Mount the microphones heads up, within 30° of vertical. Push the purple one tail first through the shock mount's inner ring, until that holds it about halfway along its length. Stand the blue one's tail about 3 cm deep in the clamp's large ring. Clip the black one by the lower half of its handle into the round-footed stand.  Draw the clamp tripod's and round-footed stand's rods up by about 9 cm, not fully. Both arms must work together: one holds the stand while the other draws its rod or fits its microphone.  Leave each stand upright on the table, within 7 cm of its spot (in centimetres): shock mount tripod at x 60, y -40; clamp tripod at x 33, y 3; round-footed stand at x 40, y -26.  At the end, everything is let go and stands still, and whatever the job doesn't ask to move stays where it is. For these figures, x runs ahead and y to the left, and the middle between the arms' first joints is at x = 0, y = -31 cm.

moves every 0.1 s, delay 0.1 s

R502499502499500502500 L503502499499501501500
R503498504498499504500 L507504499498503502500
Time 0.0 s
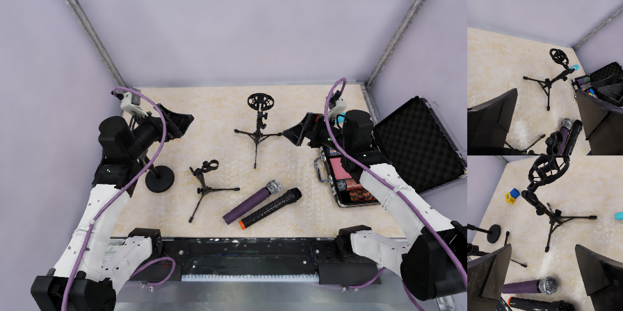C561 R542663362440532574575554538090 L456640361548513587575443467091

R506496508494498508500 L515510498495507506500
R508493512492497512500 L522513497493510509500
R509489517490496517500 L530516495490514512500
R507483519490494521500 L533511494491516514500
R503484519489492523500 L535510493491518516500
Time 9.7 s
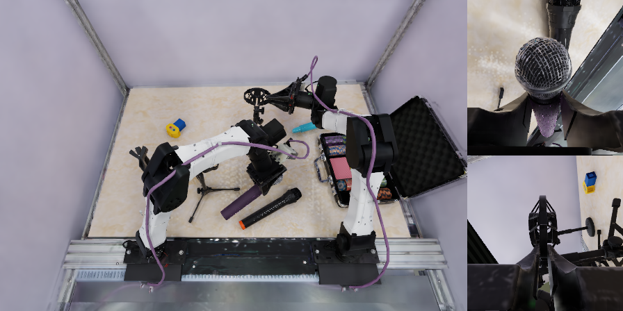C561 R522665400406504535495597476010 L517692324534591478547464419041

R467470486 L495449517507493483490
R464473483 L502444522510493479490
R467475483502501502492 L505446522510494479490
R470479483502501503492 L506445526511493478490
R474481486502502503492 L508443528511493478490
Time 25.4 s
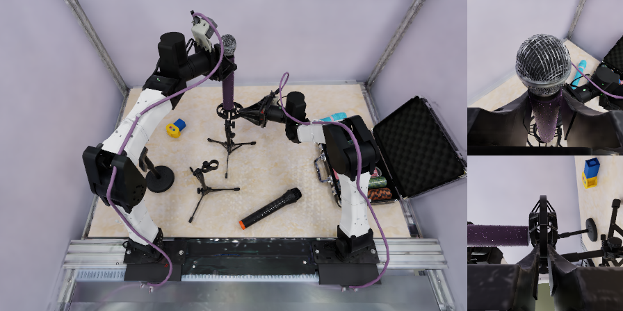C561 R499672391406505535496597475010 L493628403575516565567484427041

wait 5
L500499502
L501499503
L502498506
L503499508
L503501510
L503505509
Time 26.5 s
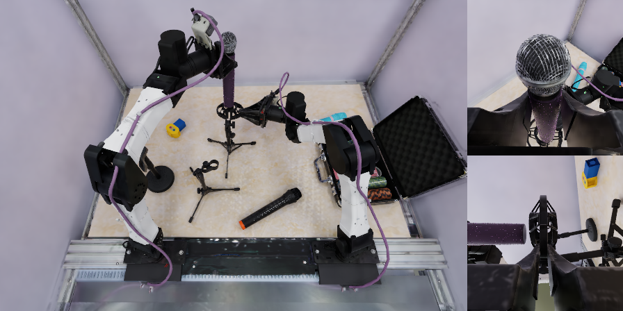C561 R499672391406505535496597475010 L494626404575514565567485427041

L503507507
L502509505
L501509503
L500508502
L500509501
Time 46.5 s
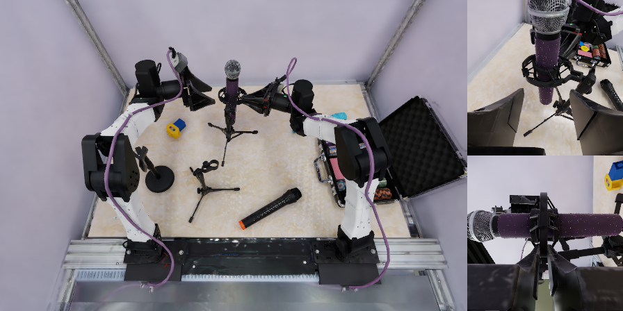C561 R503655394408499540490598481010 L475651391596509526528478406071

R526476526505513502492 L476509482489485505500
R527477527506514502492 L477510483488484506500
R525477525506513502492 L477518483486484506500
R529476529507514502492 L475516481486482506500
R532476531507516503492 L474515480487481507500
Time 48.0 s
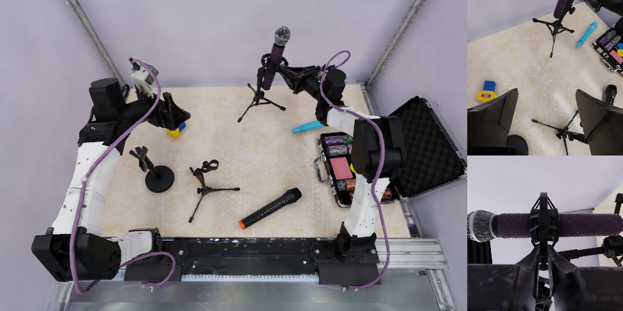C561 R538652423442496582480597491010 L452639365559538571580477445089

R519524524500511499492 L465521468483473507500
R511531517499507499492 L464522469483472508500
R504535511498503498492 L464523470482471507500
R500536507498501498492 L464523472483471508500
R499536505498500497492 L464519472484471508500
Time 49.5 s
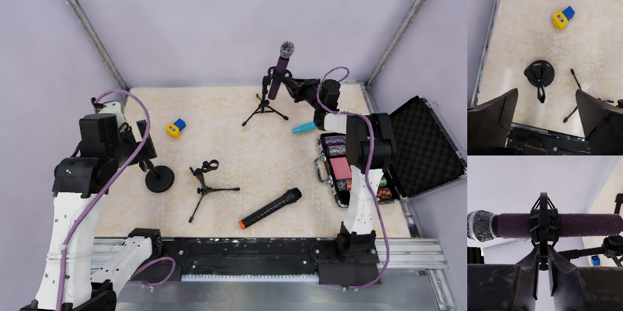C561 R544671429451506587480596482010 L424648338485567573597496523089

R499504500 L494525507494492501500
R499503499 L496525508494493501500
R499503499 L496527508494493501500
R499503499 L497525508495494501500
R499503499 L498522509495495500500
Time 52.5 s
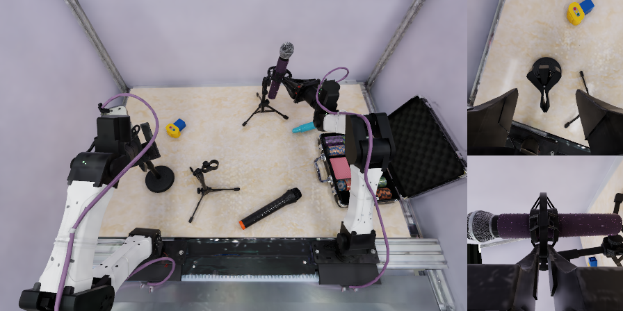C561 R544672429450504587481597484010 L422657340476571566594501533089

L493514517
L491516522
L491516524
L494511522503502499500
L496507519503502499500
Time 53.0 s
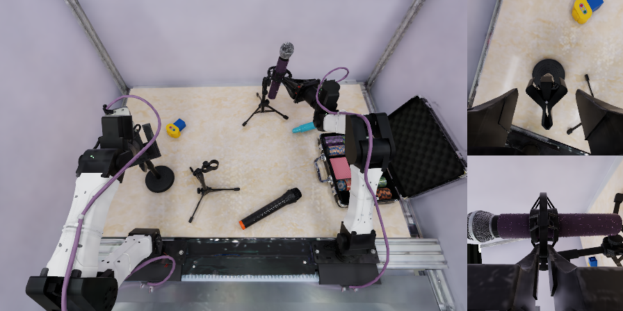C561 R544672429450505587481597484010 L419665344476574563594502534089

L498499514504502499500
L499497511504501499500
L499497507503501499500
L499497504
R501500501499501501492 L499498503501501500460
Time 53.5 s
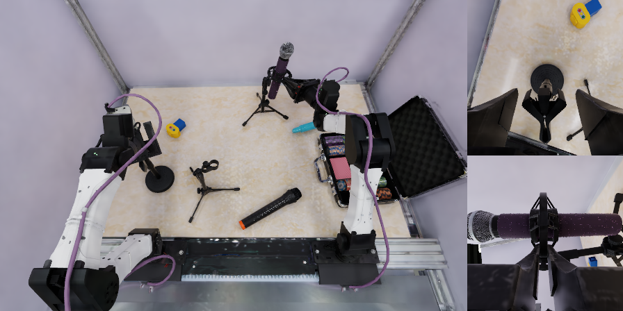C561 R544672429450505587481597484010 L419665347476572565594501533089

R501499501499501502492 L498498503501501500460
L498498503501501500460
R501499502 L499499502501501499475
R501499501 L499499503501501499476
L499499503500500499480
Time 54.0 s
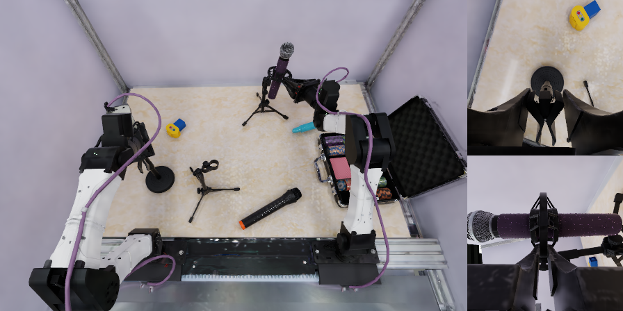C561 R544672429450505587481597484010 L418665348477571566595501533046

L499501503499500500487
L498501504499500500491
L497501505499500500486
L497501506499500500488
L498500505499500500484
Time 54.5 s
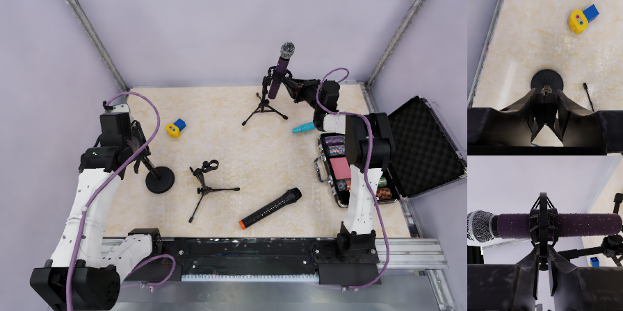C561 R544672429451505587480596483010 L418664349477570567595500532031

L499499504499500500488
L499498502499499500474
L499497501498499500475
L499492500499499500475
L499486500
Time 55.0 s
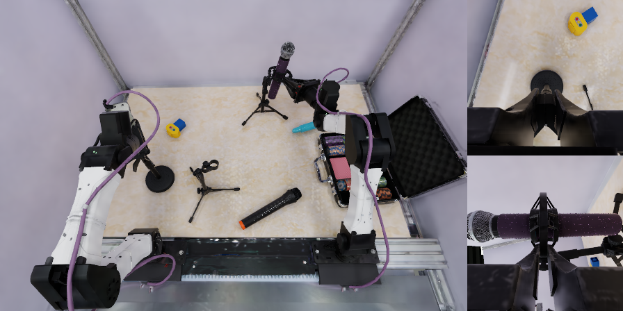C561 R544672429451505587480596483010 L418664351477570568595500532026

L499478499
L499474498
L499469499
L498465501503499500490
L498462504506499500490
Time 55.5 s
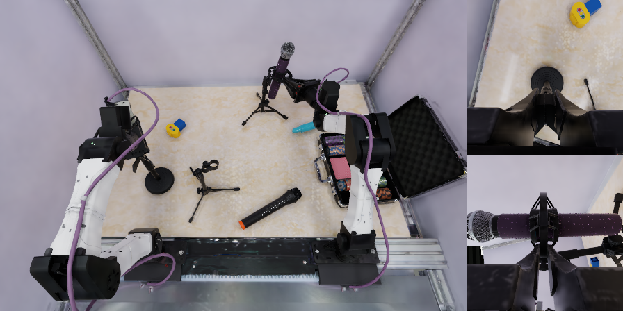C561 R544672429451505587480596483010 L418664349478576561595502531027

L498461507508499500490
L498461509510499501490
L498462510510499501490
L498463510510499501490
L498463510510499501490
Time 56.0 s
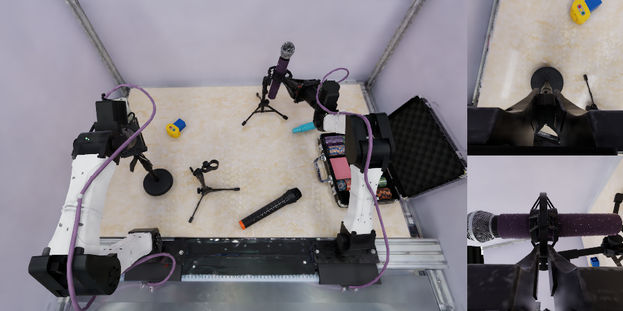C561 R544672429451505587480596483010 L418660348479578559595502531026

L498465510510499501490
L498468509511499501490
L498470509511499501490
L498471510511499501490
L498471510511499501490
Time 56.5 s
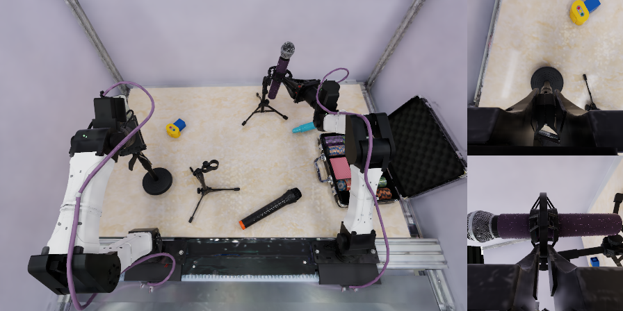C561 R544672429451505587480596483010 L418659348479578559595502531026

L498471509511499501490
L498472509510499501490
L498477508509499501490
L498485505506499501490
L498493503504499501490
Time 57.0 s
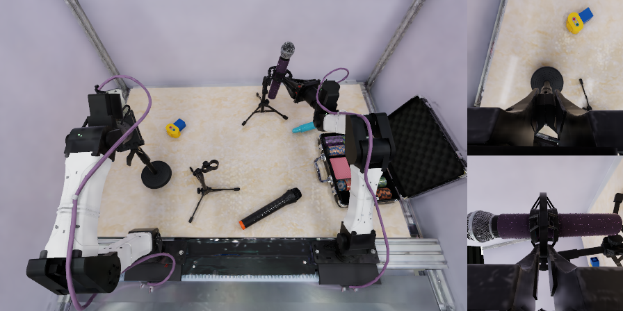C561 R544672429451505587480596483010 L418653350478574564595501531026

L498496503
L498498503
L499498503
L499498503
L500499502
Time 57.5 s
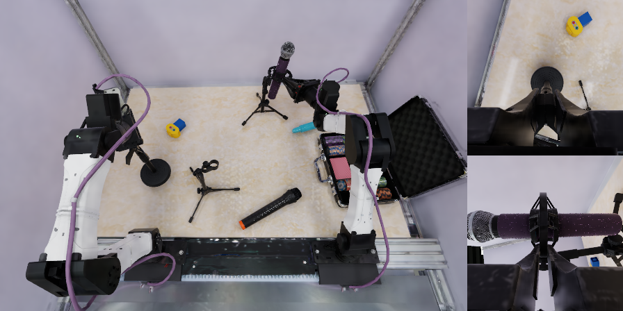C561 R544672429451505587480596483010 L417652350478572565595501532026

hold
hold
hold
hold
hold
R500500500500500500540
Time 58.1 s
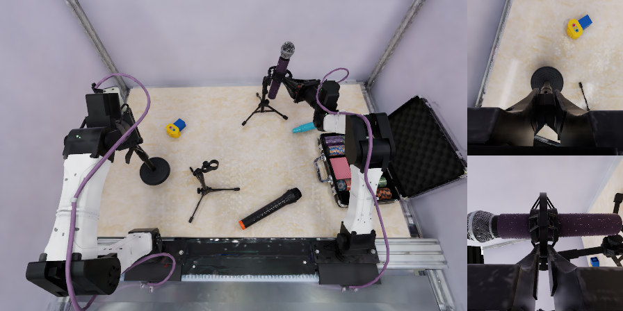C561 R544672429451505587480596483010 L417651351477572566595501532026

R500499500500500500540 L501502500
R500500500500500500540 L500503500
R500503500499500499525 L500504499
R500504500498500499520 L501503500
R500505500497500499512 L503502500
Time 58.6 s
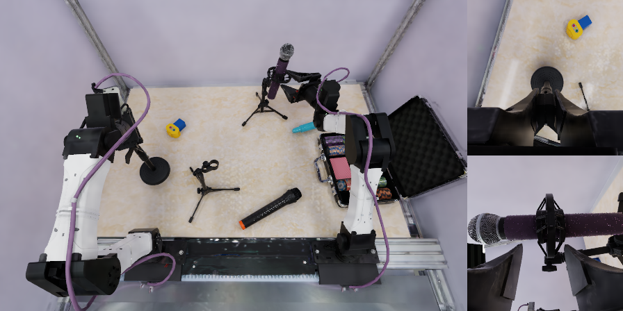C561 R544670429451503587479597485069 L417651351477571566595501532026

R502504497 L508500503499505500490
R504504494 L513497506499508500490
R508503485 L524495511499515500490
R512503476 L533492516499521499490
R514501463500499497500 L541493519498526499490
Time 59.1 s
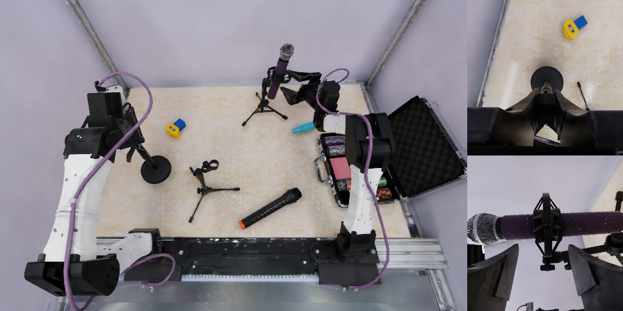C561 R544673428451505587479596482070 L420650352480571568596501527026

R514492456505499495500 L544495520498529499490
R509484465508499495500 L534498514498523499490
R499484464512498491500 L533499513498522499490
R492488462513498488500 L533497514499522499490
R490496461511498488500 L532496514499521500490
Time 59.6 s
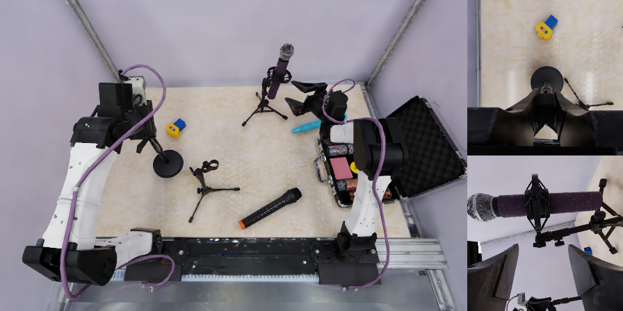C561 R548674414450507587484597483070 L432648357499571570600502500026

R485497461513498486500 L535497514499522499490
R477495462516498484500 L536497513499523499490
R475498462516498483500 L535497513500522499490
R473498462516498482500 L537497513500524498490
R476497464517500481500 L539497513500524498490
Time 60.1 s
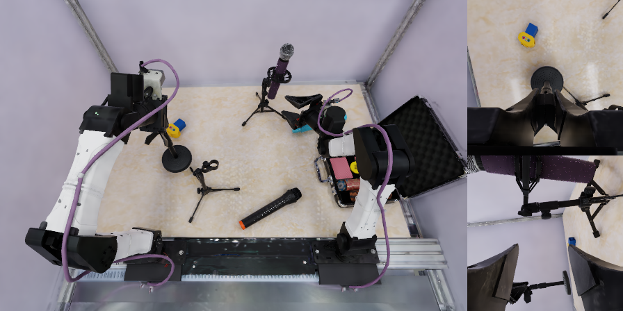C561 R541676401447506584498600492070 L442647361512572568598502481026

R479498467516501483500 L537497512499523498490
R477500466517501482500 L539497512500524498490
R477502467517501482500 L540498511499525498490
R480502469516501483500 L538499509499524498490
R479501468517501482500 L540499509499525498490
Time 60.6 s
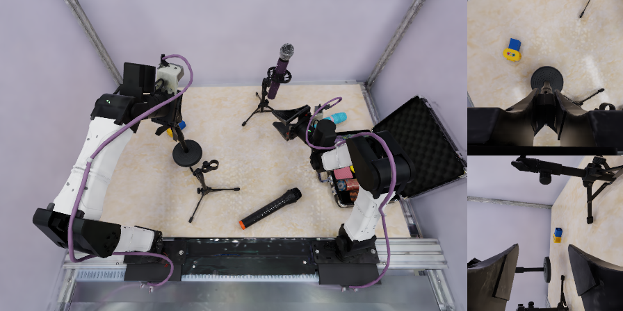C561 R530678388443503582516598507070 L452646366527572564591502459026

R479500468518501482500 L541501506498526498490
R481501470516502483500 L538501504498524498490
R479502469516501483490 L539503503498525498490
R480503469517502482490 L540504500497526498490
R483503471516502483492 L537505499496525498490
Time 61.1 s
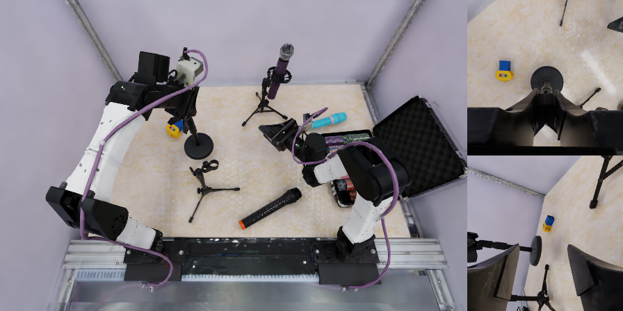C561 R519681375440502580533591523064 L463645372540571558580503440026

R482504469516502483500 L539506498496526498490
R483504470517502483500 L540507496496527497490
R485504472516503484500 L537507494495525498490
R484504471516502483500 L539508493495526497490
R484505471516503483500 L540509492495526497490
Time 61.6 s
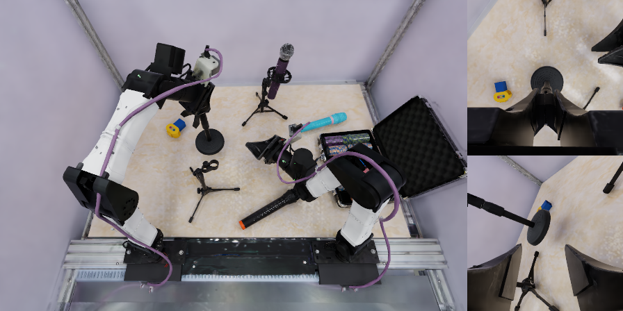C561 R508684363436500577547579539060 L475646376552571547564504423026

R487506473515503484500 L537510490495525497490
R486507471515503483500 L537512488494525498490
R487509472515503482500 L537513486494526498490
R489511475514503483500 L533512485494524497490
R488513473514503482500 L532513484494524497490
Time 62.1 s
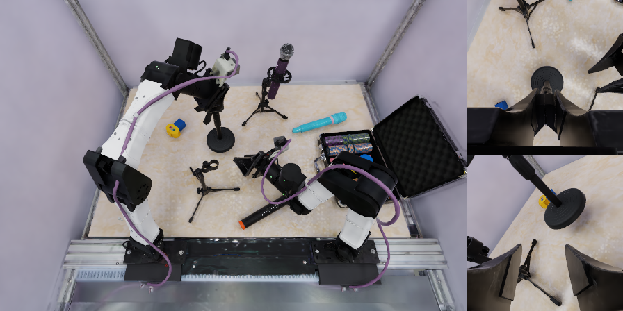C561 R498684350433498574557562553060 L486649378560572535546505411026

R488517473514503481500 L531514482493523497490
R490519475512503482500 L528512482493521497490
R488520474513503481500 L526513481493520497490
R487518475514504480500 L523515480493518496490
R487515479513504482500 L519513479492516496490
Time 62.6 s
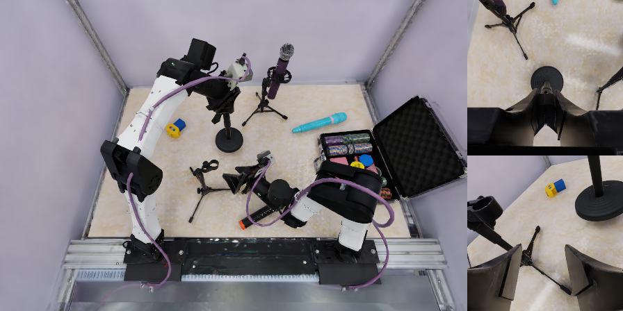C561 R489688338430499571564543564060 L494654379564573525530506405026

R482513479515503483500 L516514480492514496490
R483514483515504483500 L514516480492512496490
R484516483514503483500 L513516481492511496490
R486514485513503485500 L512518481492510496490
R490511491512503487500 L511520481492509496490
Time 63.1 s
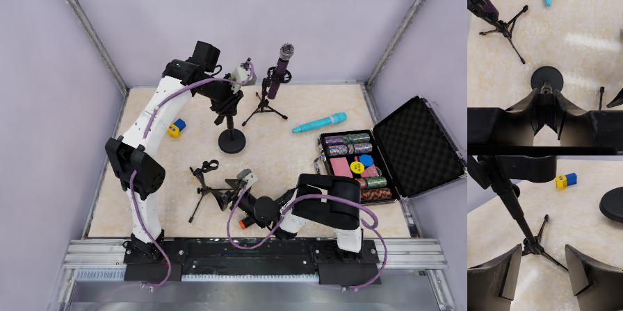C561 R479692327428500569568521571060 L496656379565573520523506403026

R492511494510504489500 L510520481492508496490
R494510494508503490500 L510516481492508496490
R496508495507503492500 L509510481493508495490
R497508496506502493500 L510507482494508495490
R498509497505502493500 L510510481494508495490
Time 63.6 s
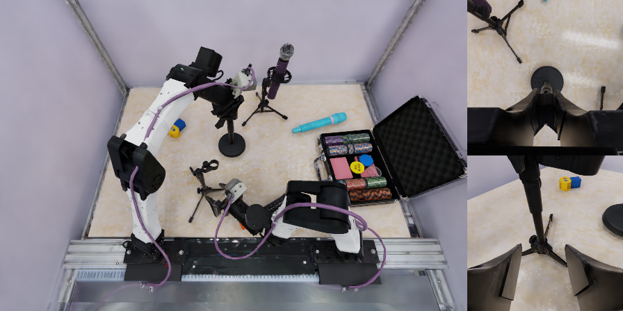C561 R474693324428499569569508572060 L496661379565574519522505403026

R497509496505502493500 L509511480493507495490
R498508496504502494500 L508510479493507495490
R500508497503502495500 L508506479493507495490
R503509499502502495500 L508504478494507495490
R504508500501502496500 L507505478494507496490
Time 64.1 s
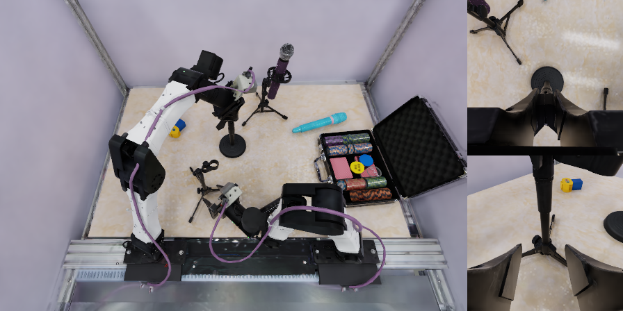C561 R472694323428498569569503572060 L497664379565574518522505403026

R503507500501502496500 L507505478493507496490
R503507500501502496500 L507505479493507496490
R503507499501501497500 L507505479493507496490
R502506499 L507505479493507496490
R502504499 L507505479493507496490
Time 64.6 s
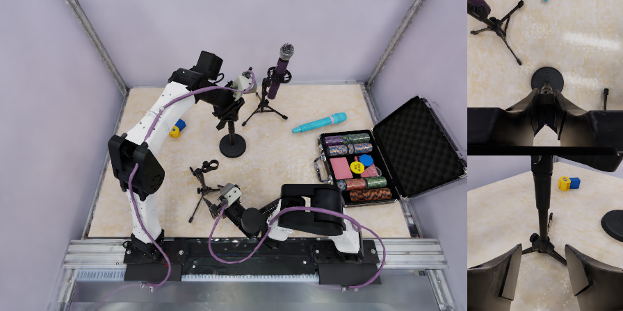C561 R473695323429499570570500571060 L497664379566573519522505403026

L506505479493507496490
L505505480493506497490
L504505483493504498490
L502504487494502500490
L499504491495501501490
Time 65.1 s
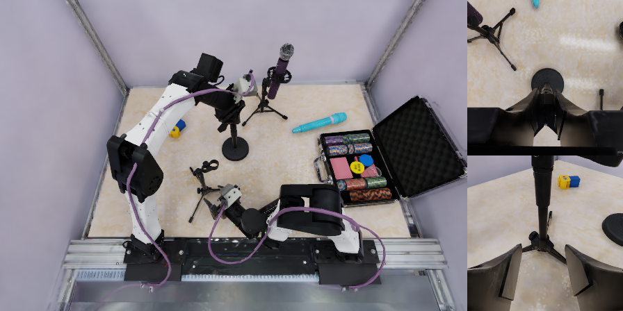C561 R473696323429500571571499571060 L499664376570571513516503401027

L497503494495500501490
L496503498497499501490
L497502500
L497502500498498501490
L497502500
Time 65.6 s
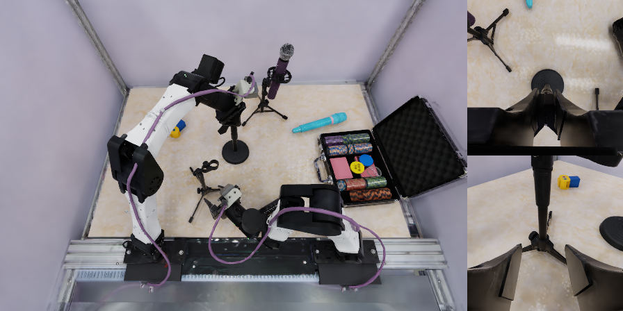C561 R473696323429500571571499571060 L499665374570571510514501401026

L497502500
L498502500
L499502499
L499502499
L498502499
L498502499
L499502499
L499502499
L499501499
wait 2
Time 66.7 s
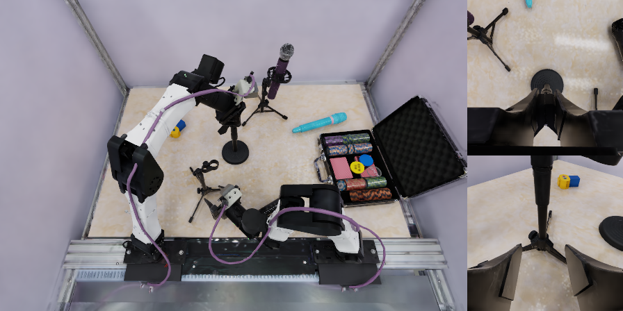C561 R473696323429500571571499571060 L499665374570571510515500401026

hold
hold
L500502501
L500502502
L499501502501500500540
L499501502501500500540
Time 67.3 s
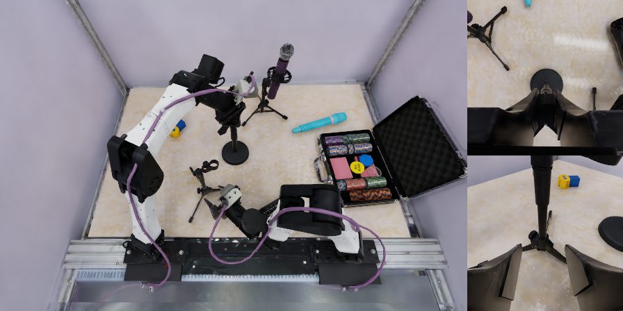C561 R473696323429500571571499571060 L499665373569571510515498401028

L498500502501501500540
L499498505504502498525
L498497506505503498522
L497496506506503498515
L496496506506503498500
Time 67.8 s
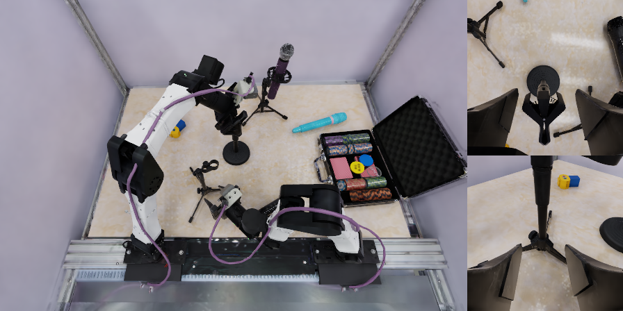C561 R473696323429500571571499571060 L498665372569572508517495402089

L496495506506503498500
L492489505506503498500
L488483503506503498500
L479473500506503497500
L472462497507502496500
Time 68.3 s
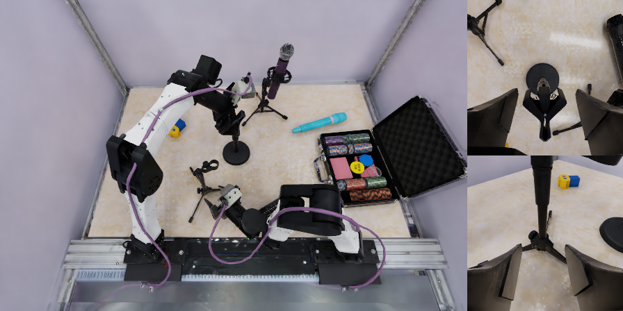C561 R473696323429500571571499571060 L495665372568573507517493402089

L468456489509501494500
L467456481510500492500
L473464479509500492500
L475479473507500491500
L476491473506498491500
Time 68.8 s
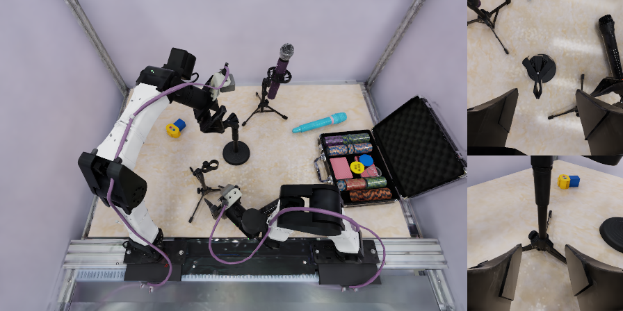C561 R473696323429500571571499571060 L484651366572568514522497402089

L475498471505497490500
L484494484507498491500
L487491486510497489476
L487496483510496489476
L481504475508495488482
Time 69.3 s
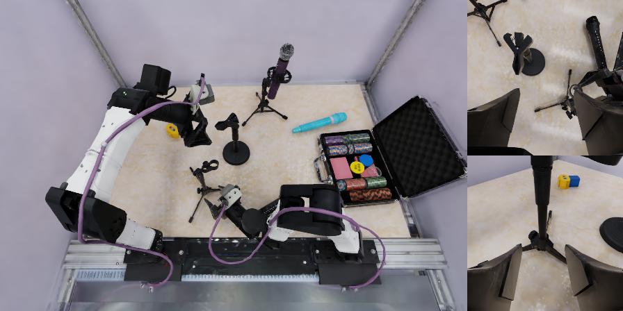C561 R473696323429500571571499571060 L475650352577562518528494404074

L485497483509496490500
L488496484511496489500
L489503482511496489500
L485513475509494489500
L488507483509496491500
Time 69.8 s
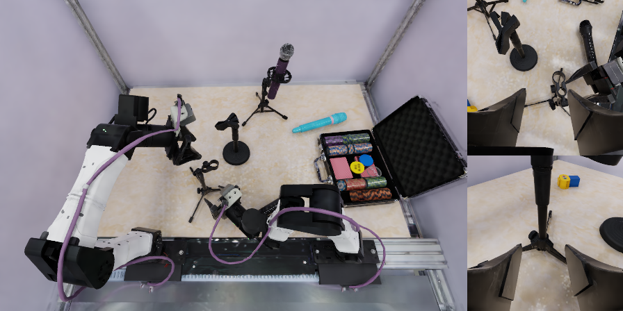C561 R473696323429500571571499571060 L467652339581552528536494407065

L491507485511496490500
L492514486511496490500
L490524482509495490500
L492514487510497492500
L496510493511498493500
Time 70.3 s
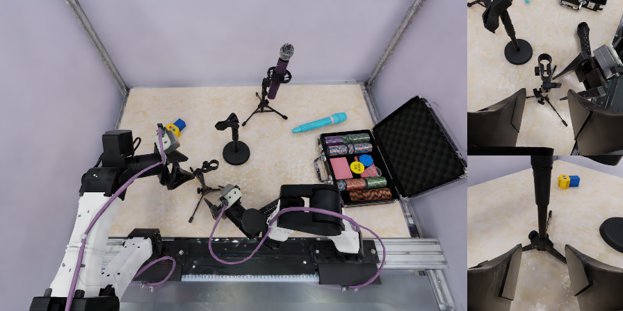C561 R473696323429500571571499571060 L462658328582541539545494411065

L498512498510499494500
L498520499507499495500
L497515500508499496500
L497510502508499497500
L498508503508500497500
